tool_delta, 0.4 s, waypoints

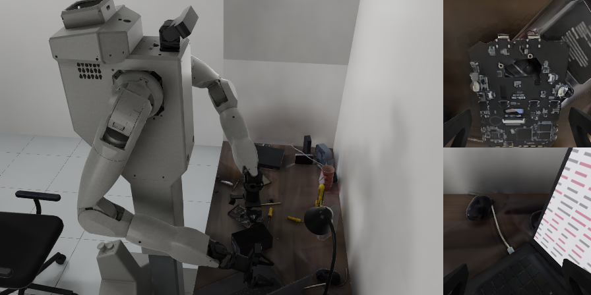R 175 1219 982, 93 35 -10, -11 0 -99, 89. L 133 1291 1367, 0 100 0, -5 0 100, 89. Base. Camera 1334, 0 56 83, 100 0 0

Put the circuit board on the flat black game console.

R500500500 L500500511 B500500500
